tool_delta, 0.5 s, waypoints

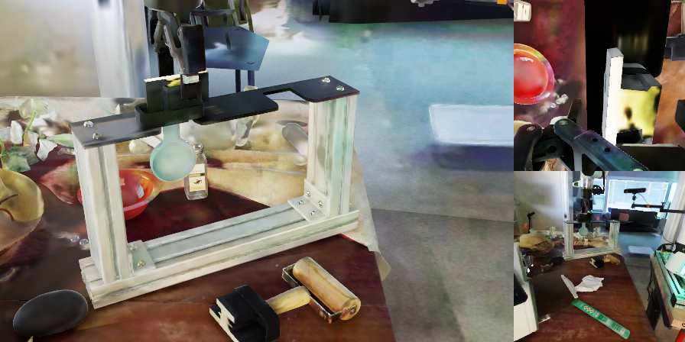R -109 305 797, -1 100 0, 44 1 -90, 88. Camera 610, 0 48 88, 100 0 0

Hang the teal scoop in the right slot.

R501503498500500501460
